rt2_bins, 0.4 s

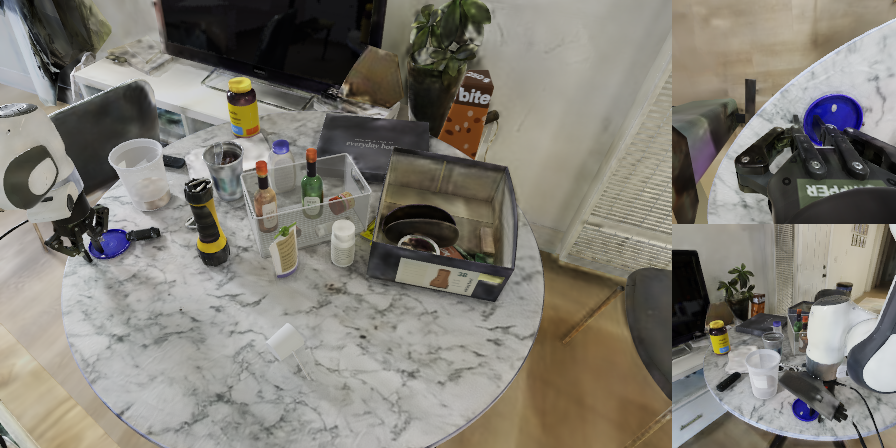R 345 325 15, 0 0 -100, 99 12 0, 26. Camera 133 -467 742, 58 41 -70, 60 -80 2

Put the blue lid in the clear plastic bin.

0 129 129 128 129 128 128 255
